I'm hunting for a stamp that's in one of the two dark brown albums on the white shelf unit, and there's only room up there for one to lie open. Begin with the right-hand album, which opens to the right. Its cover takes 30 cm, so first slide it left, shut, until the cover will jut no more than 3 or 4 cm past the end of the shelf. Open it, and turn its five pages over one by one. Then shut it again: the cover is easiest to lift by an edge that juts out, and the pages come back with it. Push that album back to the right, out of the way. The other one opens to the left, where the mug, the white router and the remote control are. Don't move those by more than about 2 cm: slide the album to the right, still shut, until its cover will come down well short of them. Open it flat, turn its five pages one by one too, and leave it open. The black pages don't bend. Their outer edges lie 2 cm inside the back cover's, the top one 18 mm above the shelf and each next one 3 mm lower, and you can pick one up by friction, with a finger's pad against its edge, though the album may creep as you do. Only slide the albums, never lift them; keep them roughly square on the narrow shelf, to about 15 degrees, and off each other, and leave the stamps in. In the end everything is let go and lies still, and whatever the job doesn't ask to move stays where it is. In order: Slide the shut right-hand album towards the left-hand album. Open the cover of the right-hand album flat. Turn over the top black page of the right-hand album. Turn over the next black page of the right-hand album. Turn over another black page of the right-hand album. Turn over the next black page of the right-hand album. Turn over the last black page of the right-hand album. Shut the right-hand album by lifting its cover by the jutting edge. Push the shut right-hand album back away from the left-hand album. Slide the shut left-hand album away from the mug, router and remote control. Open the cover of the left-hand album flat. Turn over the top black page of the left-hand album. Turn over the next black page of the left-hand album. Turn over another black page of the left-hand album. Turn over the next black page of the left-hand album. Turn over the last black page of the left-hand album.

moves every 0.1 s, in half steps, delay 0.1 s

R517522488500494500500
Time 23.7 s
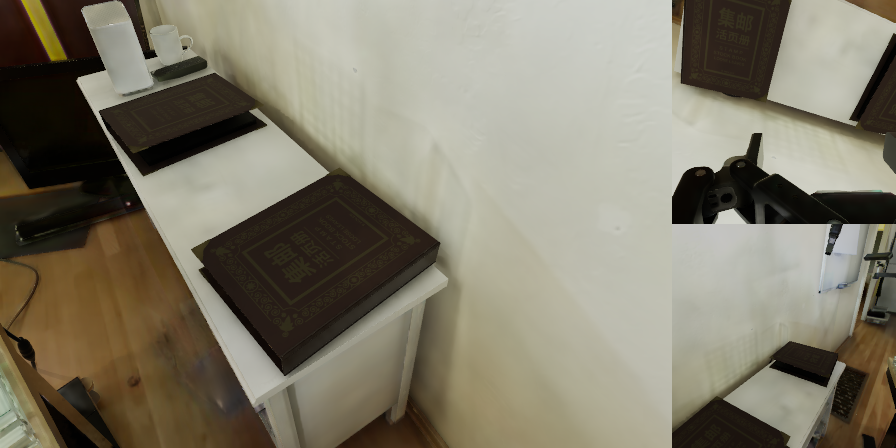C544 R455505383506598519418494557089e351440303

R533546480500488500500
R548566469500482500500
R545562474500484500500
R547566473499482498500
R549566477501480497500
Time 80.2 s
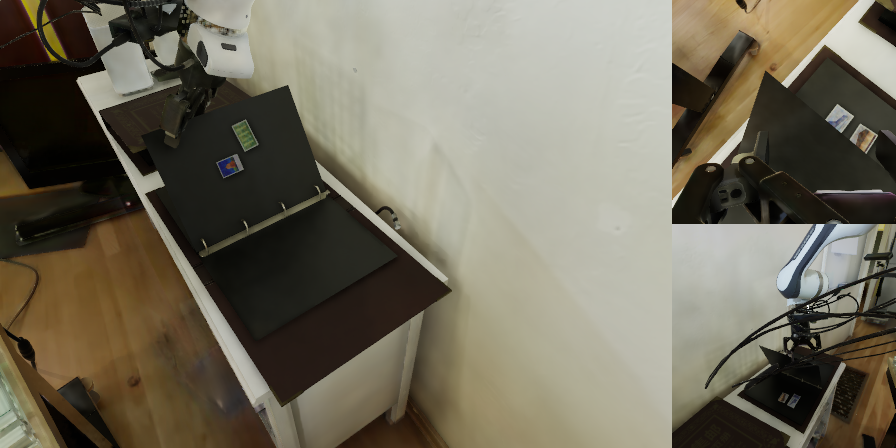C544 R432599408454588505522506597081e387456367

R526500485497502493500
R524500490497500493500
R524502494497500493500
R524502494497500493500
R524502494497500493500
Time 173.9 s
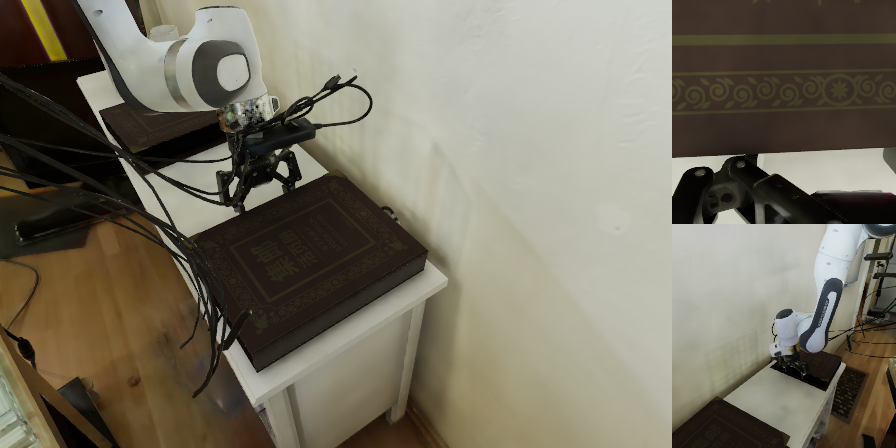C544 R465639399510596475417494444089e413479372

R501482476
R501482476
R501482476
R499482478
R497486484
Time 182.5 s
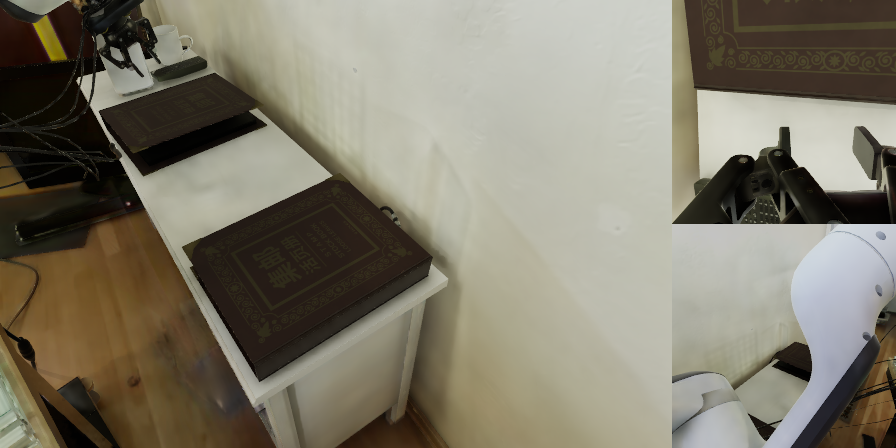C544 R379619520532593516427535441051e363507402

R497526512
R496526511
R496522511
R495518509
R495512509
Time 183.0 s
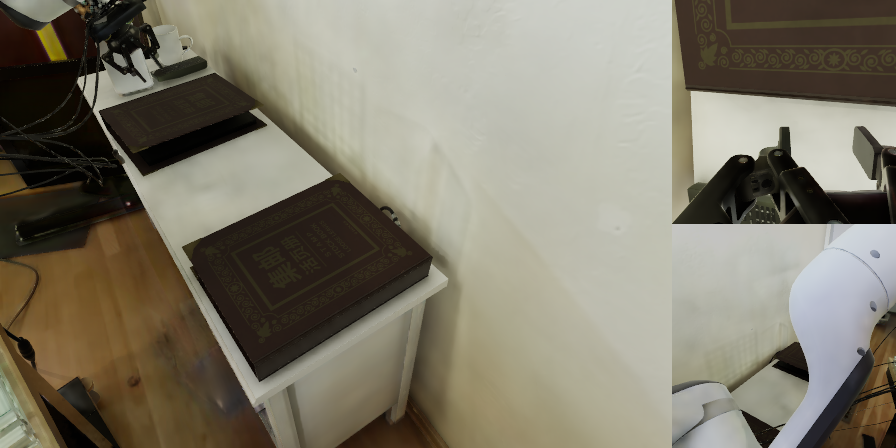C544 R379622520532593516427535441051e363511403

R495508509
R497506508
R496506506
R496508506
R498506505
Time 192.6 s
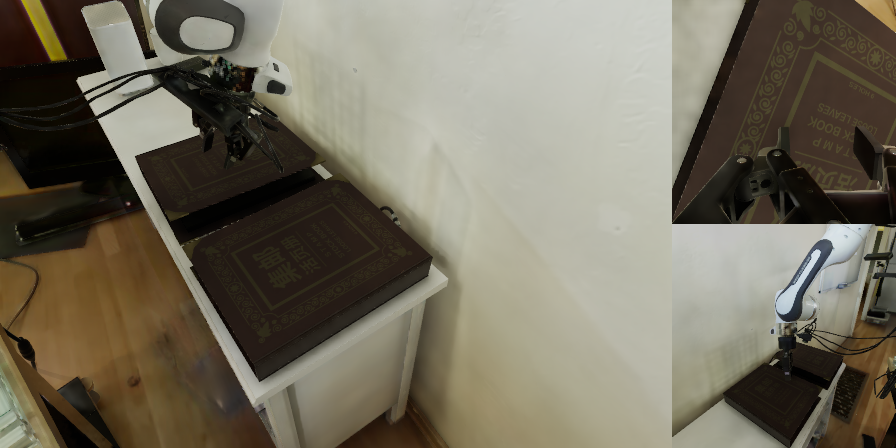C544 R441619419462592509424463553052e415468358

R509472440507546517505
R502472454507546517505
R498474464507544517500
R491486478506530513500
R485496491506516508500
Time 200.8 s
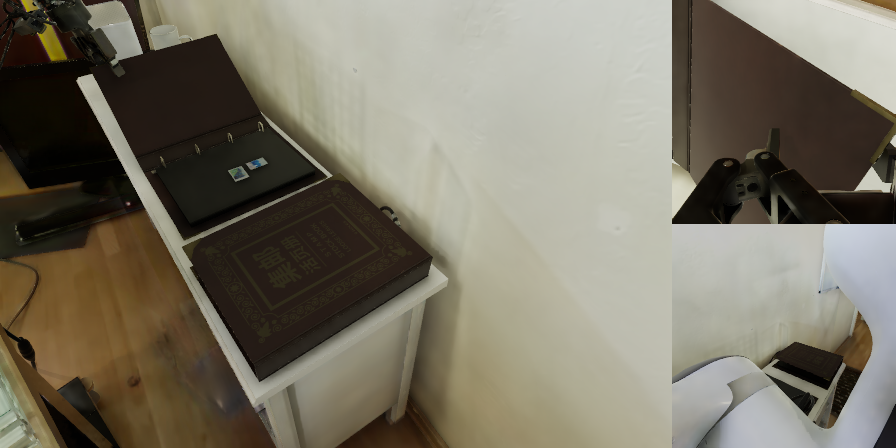C544 R367613498535594498428528563066e360490398

R511590530507498482500
R513574525506500484500
R518580521506500484500
R521584519506500484500
R525574518504500485500
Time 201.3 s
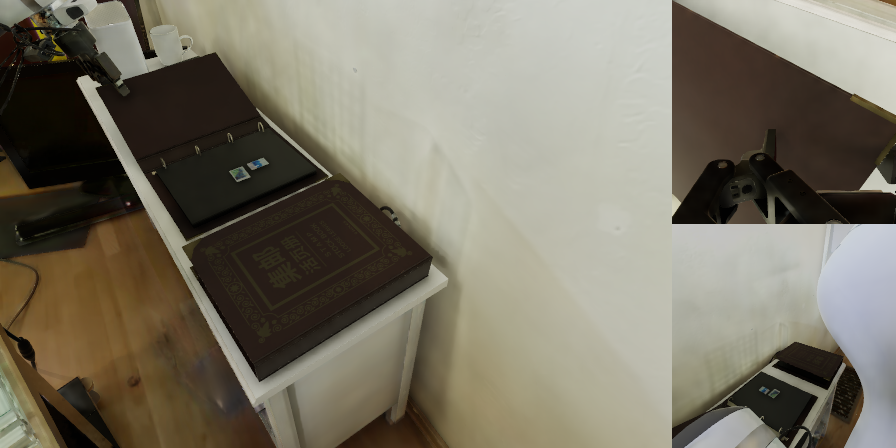C544 R364627501537593501428528563070e357502401

R526572515502500484500
R529568516502500484500
R521546528502500484500
R514528538503502486500
R509496542503502486500
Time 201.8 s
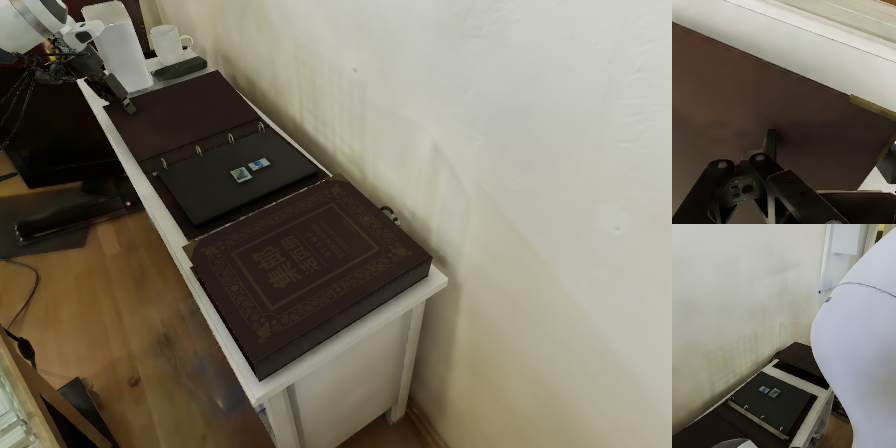C544 R363639503538593502427528563070e356513402

R503470542501502487500
R509428520499500487500
R515398500497500488500
R518416486495500489500
R519438474493500490500
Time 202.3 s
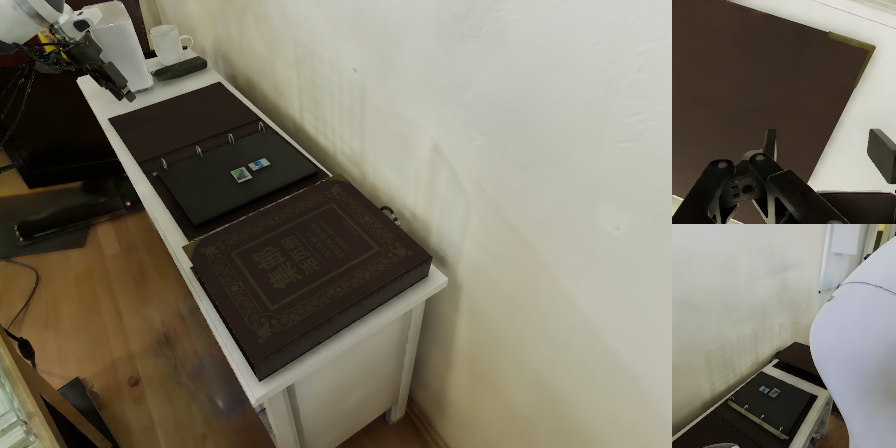C544 R363632510539592506428527564070e355515402

R518466471492500491500
R518486471492500491500
R517494473492500491500
R517494478493500490500
R513490484496500491500
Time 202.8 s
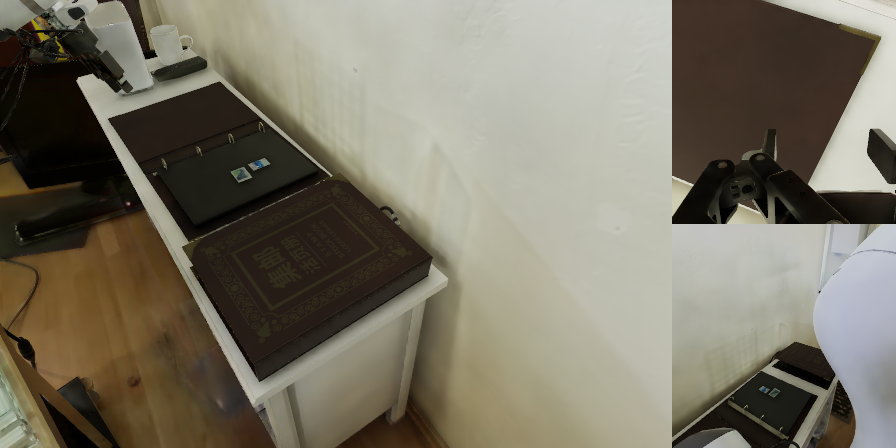C544 R364628508540591504429529564070e355509402

R508488492497500493500
R503488497
R503494501
hold
R501504502
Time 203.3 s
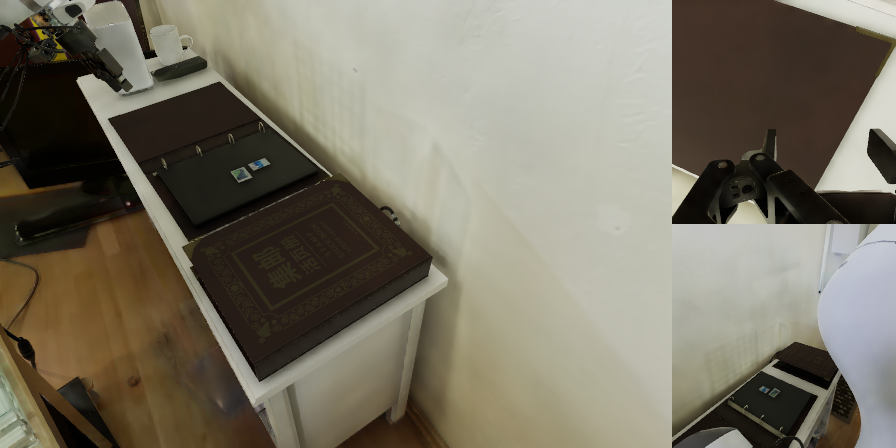C544 R365626506543590502430533563070e354508402

R501504502
R499504503
R499504503
R499504503
R499504503
R499504503
R499504503
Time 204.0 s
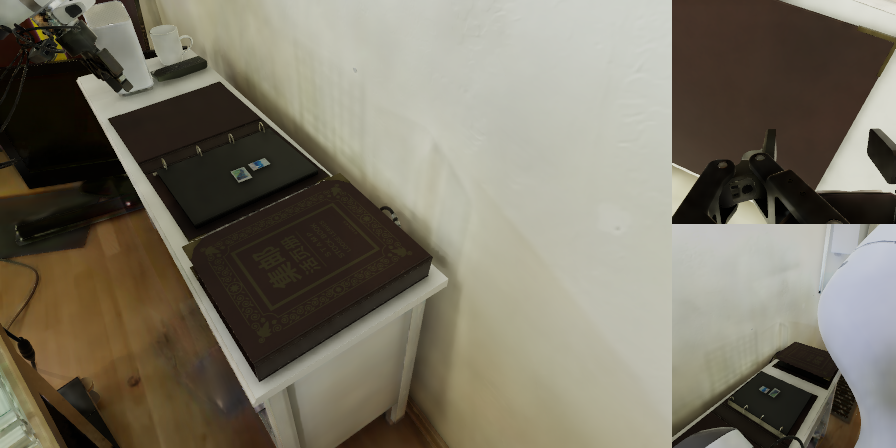C544 R365626506544590502430533563070e354508402

R499504503
R499504503
R499504503
R499504503
R499502503
R500502504
R500500504
R523498488501498506500
R549496472498498510500
R572492456496496515500
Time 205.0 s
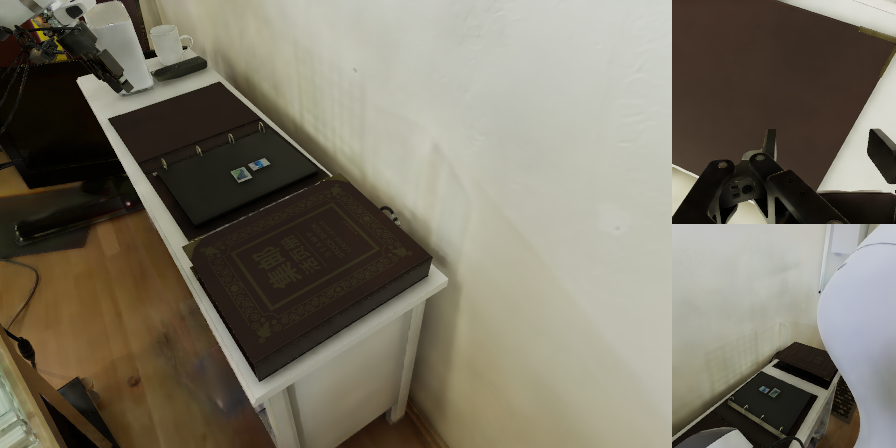C544 R366627505544590502430533563070e355507402

R562488456495496513500
R561480445494494516506
R553478436493494518506
R555476426491494519500
R538478436494494518500
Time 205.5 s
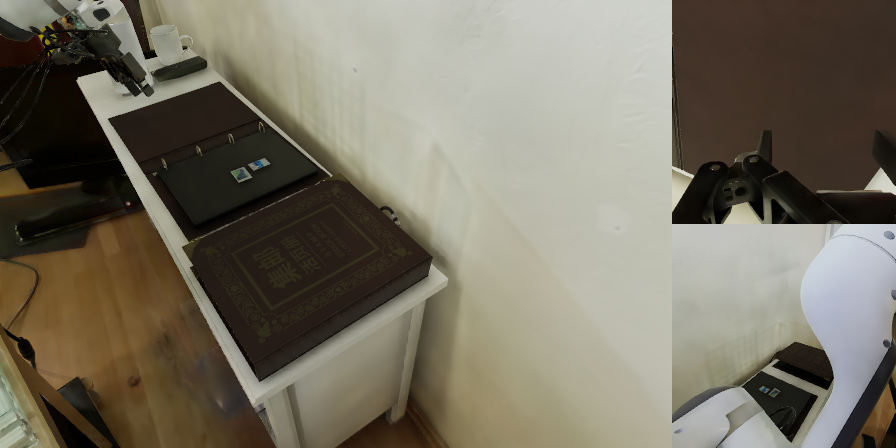C544 R380627500538592500428530563077e363501401

R541478433493494518500
R542480425493494520500
R548480419492494521500
R534480433495496519500
R536480432495496519500
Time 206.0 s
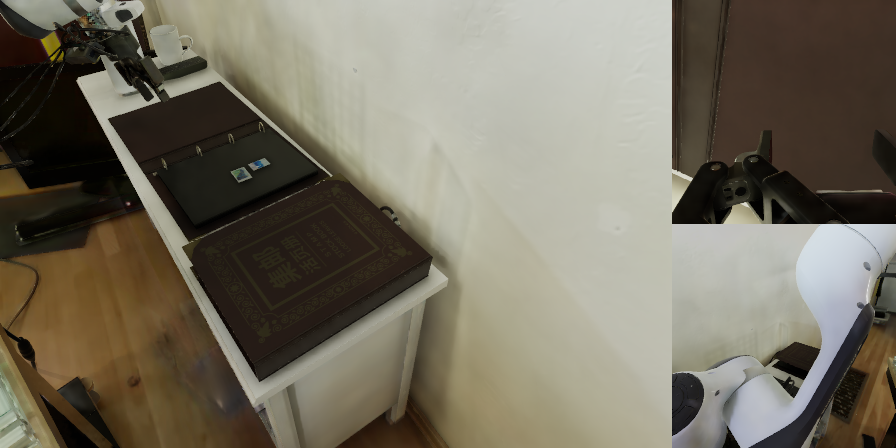C544 R392627490532595497425527560076e372493398

R538480427494496522500
R544482420492496523500
R532482436495496519500
R533482434496496521500
R532482428493496525500
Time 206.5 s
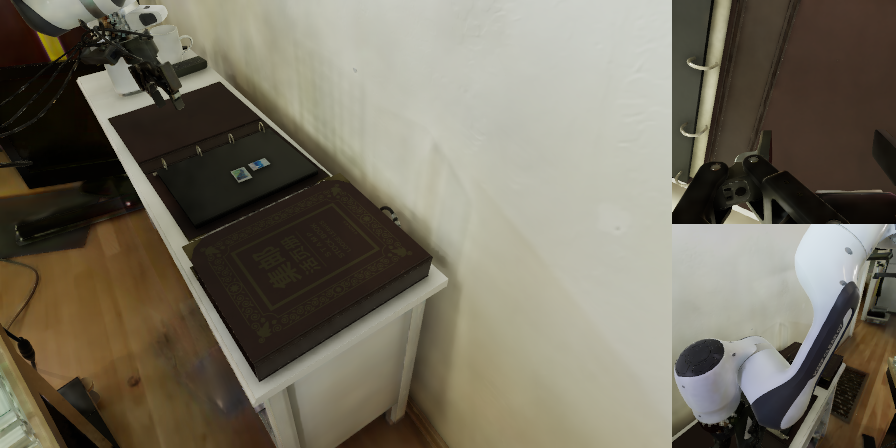C544 R402626480524597493422524558076e381487394

R536482417493494529500
R528482434495496524500
R528480429495496524500
R526482424495496524500
R527482415494496527500
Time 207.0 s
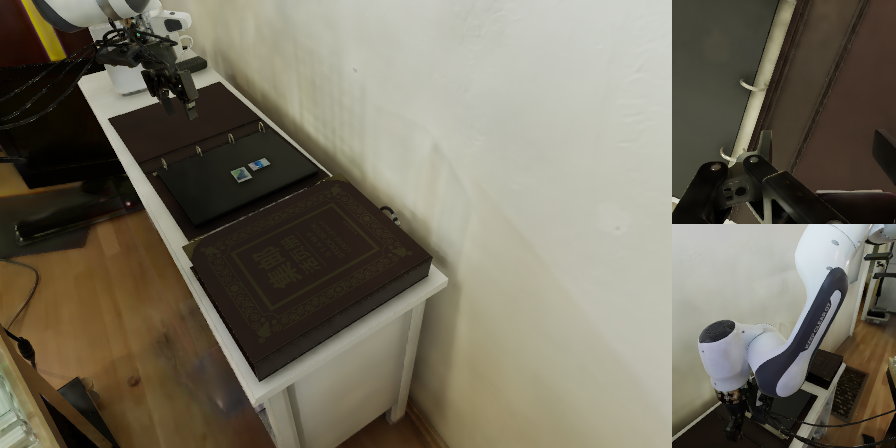C544 R411626469513598488419517555076e390483389

R518482431496496521500
R520480426495496524500
R520480420495496524500
R523480407492496527500
R517480423494496522500
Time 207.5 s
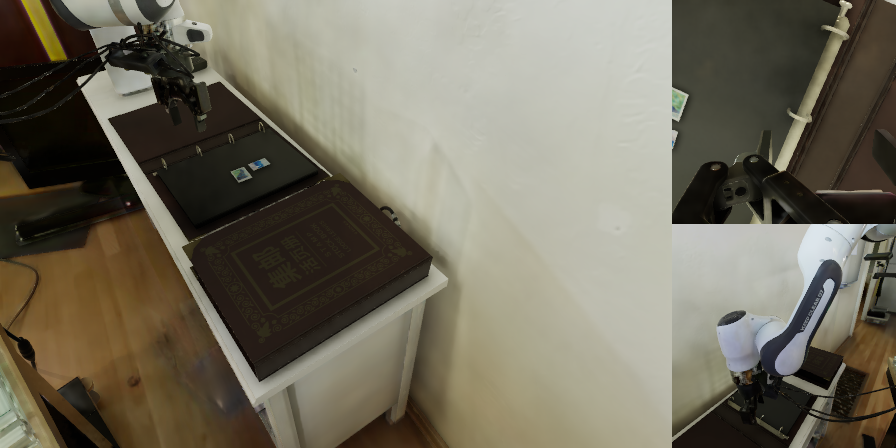C544 R417627457501599485416509553076e399480384

R517478419492496523500
R516478415492496523500
R518478405491496525500
R512478425493498520500
R514478422492498523500
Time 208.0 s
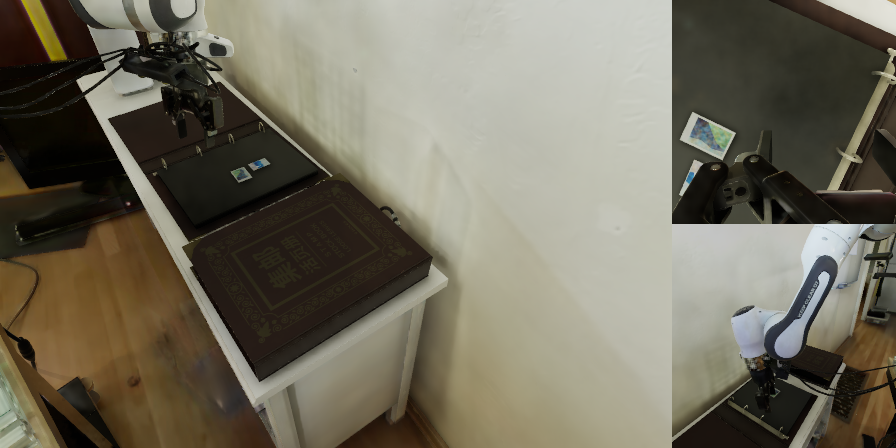C544 R424627443490597480414502551076e406478377

R515478418491496525500
R518478410490496528500
R511478430494496522500
R516480430495498524500
R516480426492496527500
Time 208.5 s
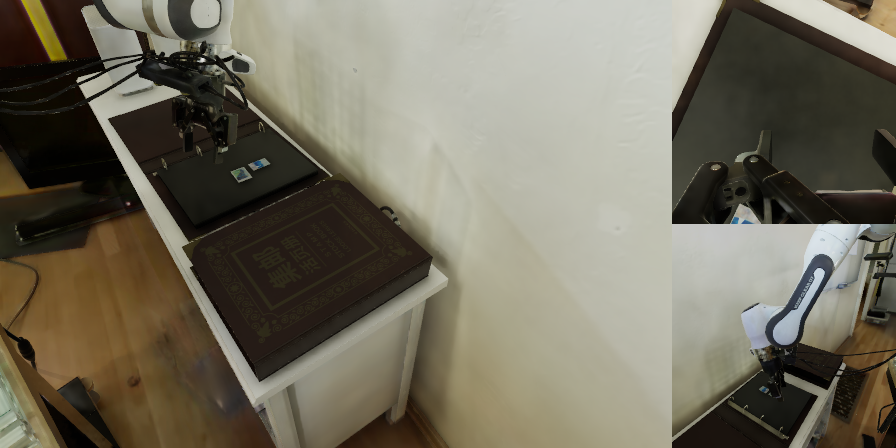C544 R430627429479594473413495549076e412478372

R514482426493496529500
R524494429495498524500
R532508432499500518500
R529516440500500515500
R522532449500500511500
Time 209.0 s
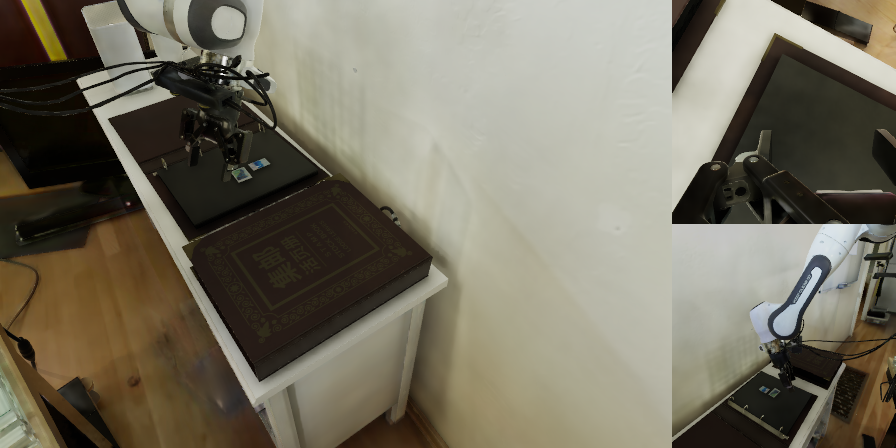C544 R436627416470590468413488548076e417479367

R515540459501500508500
R512542471502500506500
R512540482
R512530493
R511526500
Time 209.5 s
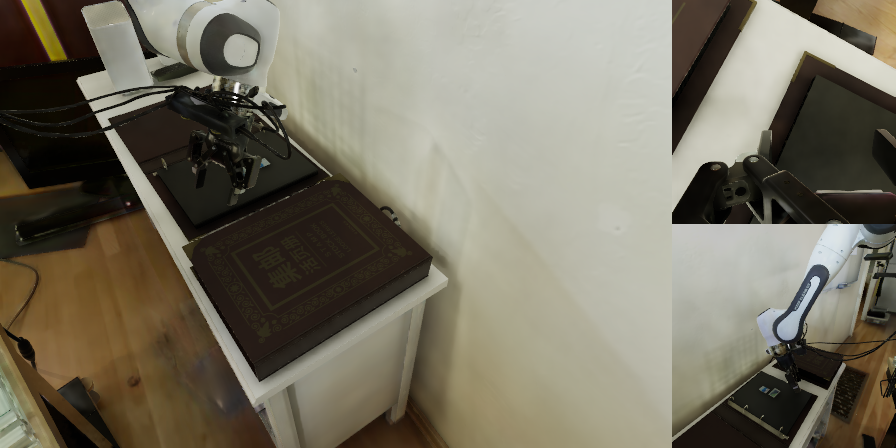C544 R438634407466588467414485548076e421482365

R509524507
R509522507
R508524508
R508524508
R508524508
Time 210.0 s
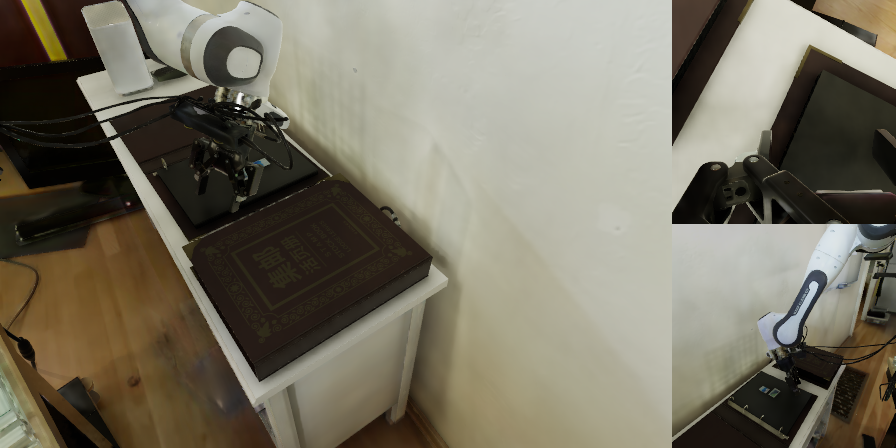C544 R438638408466588467414485549076e422485366

R509520507
R509514507
R511510504
R511506504
R511504504
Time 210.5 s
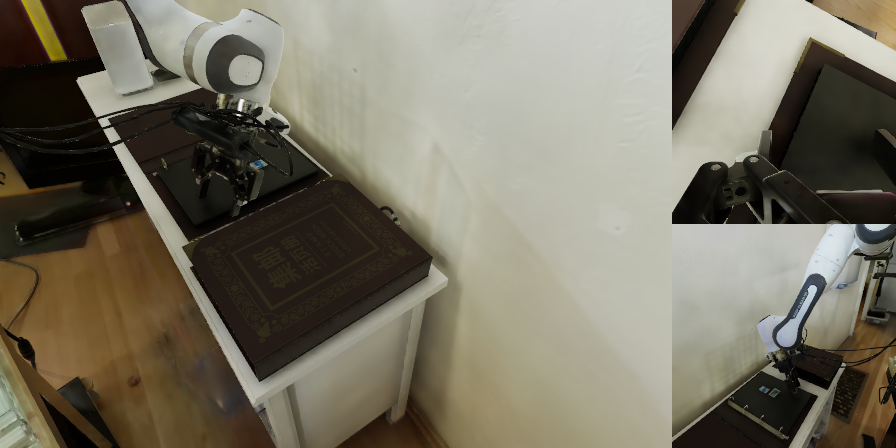C544 R438640408465588468414484549076e423487367

R508504503
R505502502
hold
hold
hold
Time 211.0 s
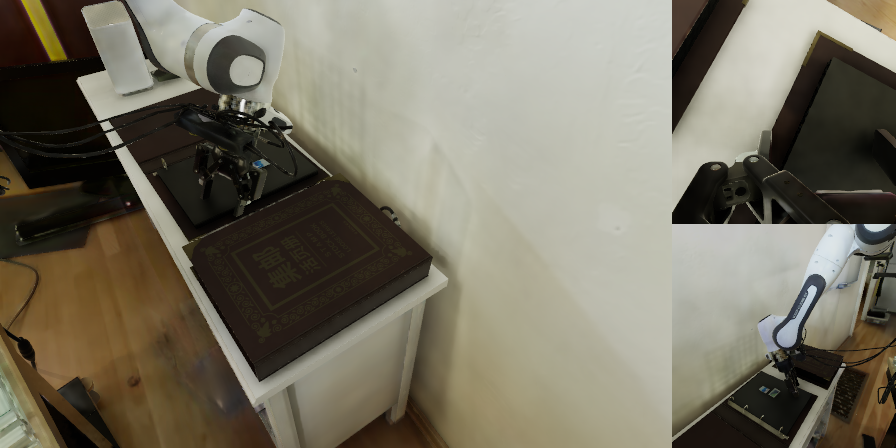C544 R439641408467589469413484548076e423488367

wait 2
R495504504
R492508508
R489506511
R488504512501500502500
R486504517501498502500
R481504521
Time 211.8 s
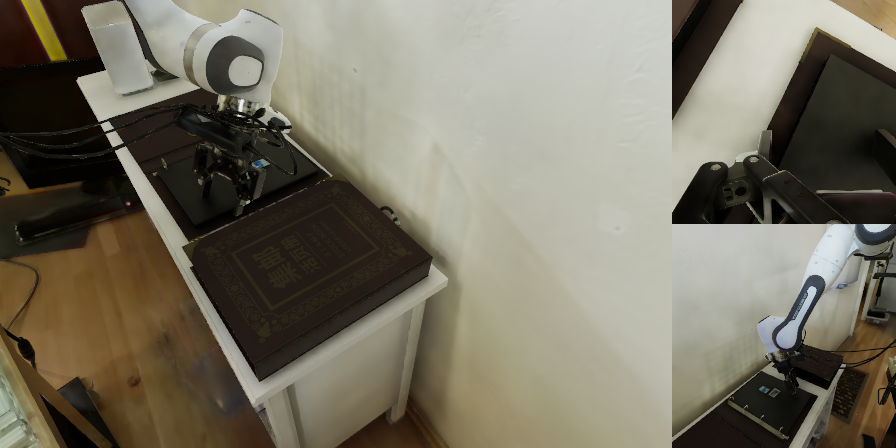C544 R439641409467589468413484547076e422488368

R480502524502498504500
R478502525
R478502525
R478502525503498503500
R475500524
R475500522
R472496521
R471494519
R468490518
R468486516502498506500
R466482517
R466476517502496504500
R466470517
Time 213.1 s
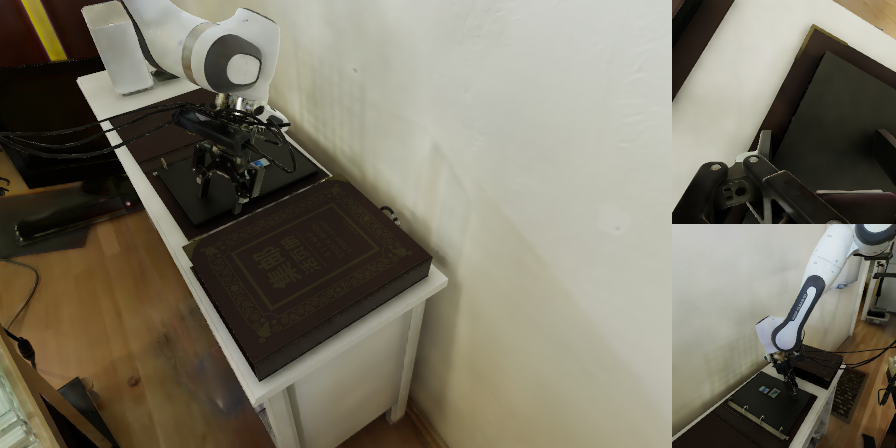C544 R438641410468589468412484545077e422488368

R467464514
R468458512503498503500
R469452509
R471448508503498501500
R469446509
